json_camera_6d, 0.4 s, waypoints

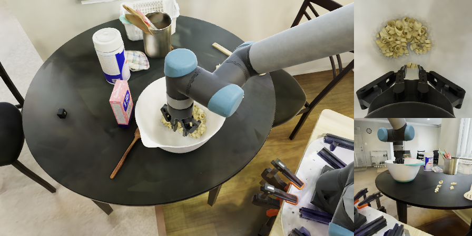R 11 38 767, 1 58 81, 85 42 -32, 31. Camera 732, 0 -58 -82
{"arm": {"position": [0.011, 0.038, 0.767], "rotation": [0.528, -0.695, 0.488, 0.849, 0.423, -0.316], "gripper": 0.031}}

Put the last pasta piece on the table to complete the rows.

{"arm": {"position": [0.091, -0.084, 0.731], "rotation": [0.527, -0.695, 0.488, 0.850, 0.424, -0.313], "gripper": 0.031}}
